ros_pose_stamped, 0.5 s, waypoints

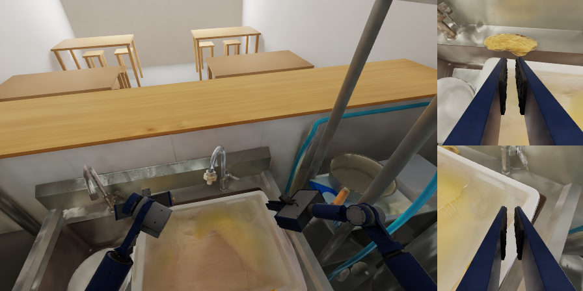R 572 -171 349, 53 54 -66, 72 -70 0, 8. L 538 261 386, 53 18 -83, 32 -95 0, 8. Base. Camera 114 -2 1032, 76 4 -65, 3 -100 -2
right_pose: {position: {x: 0.5718, y: -0.1711, z: 0.3486}, orientation: {x: -0.839, y: -0.354, z: -0.382, w: 0.159}}
right_gripper: {position: 0.0080}
left_pose: {position: {x: 0.5378, y: 0.2614, z: 0.3856}, orientation: {x: -0.944, y: -0.155, z: -0.288, w: 0.048}}
left_gripper: {position: 0.0084}
base: {forward: 0.0000, left: 0.0000, turn_left: 0.000}

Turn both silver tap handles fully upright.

right_pose: {position: {x: 0.5720, y: -0.1713, z: 0.3487}, orientation: {x: -0.839, y: -0.354, z: -0.382, w: 0.158}}
right_gripper: {position: 0.0065}
left_pose: {position: {x: 0.5378, y: 0.2615, z: 0.3855}, orientation: {x: -0.944, y: -0.155, z: -0.287, w: 0.047}}
left_gripper: {position: 0.0069}
base: {forward: 0.0186, left: -0.0075, turn_left: 0.046}
